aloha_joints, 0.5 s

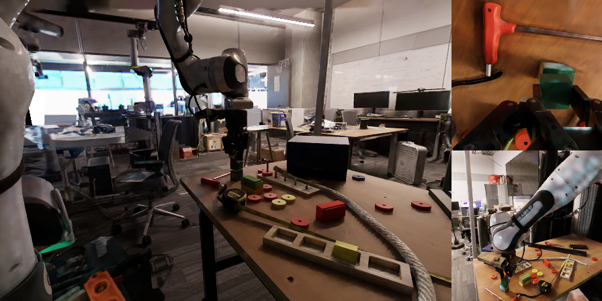R joints 21 22 1 -112 -2 134 95, 570 228 70, -1 0 -100, 95 31 -1, 33. Camera 78 -308 255, 63 75 -20, 77 -64 -3
[0.372, 0.387, 0.011, -1.956, -0.035, 2.336, 1.657, 0.40]

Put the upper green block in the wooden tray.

[0.301, 0.184, -0.017, -2.145, -0.031, 2.333, 1.557, 0.00]
